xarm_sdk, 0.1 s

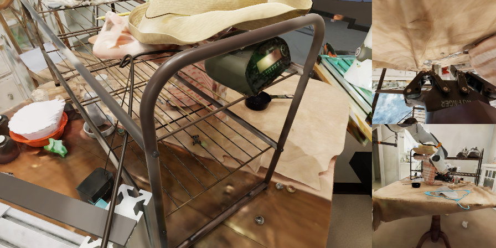R 797 125 71, 69 32 -65, -40 92 2, 51. Camera 661 892 496, 4 -76 -64, -100 -6 0
arm.set_servo_cartesian([797.0, 124.9, 70.8, 178.1, 49.7, -157.7])
arm.set_gripper_position(508)

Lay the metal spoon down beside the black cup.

arm.set_servo_cartesian([812.0, 131.2, 56.1, 180.1, 48.9, -157.1])
arm.set_gripper_position(511)
